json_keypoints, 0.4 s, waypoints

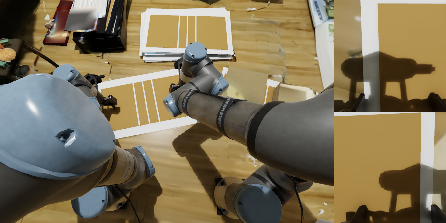R 459 -42 3, -1 7 -100, 23 -97 -7, 88. L 364 343 3, 1 -6 -100, 24 -97 6, 88. Camera 82 4 753, 35 4 -94, 5 -100 -3
{"right": {"points": [460.7, -49.8, 122.3, 447.1, 10.3, 6.1, 471.9, -94.2, -1.0]}, "left": {"points": [363.2, 350.1, 123.3, 377.2, 291.2, 6.6, 351.8, 395.6, 0.4]}}

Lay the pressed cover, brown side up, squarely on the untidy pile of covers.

{"right": {"points": [460.9, -44.0, 147.3, 446.8, 15.3, 30.8, 471.7, -89.2, 24.3]}, "left": {"points": [362.9, 345.3, 143.3, 377.4, 286.2, 26.7, 352.0, 390.6, 20.3]}}
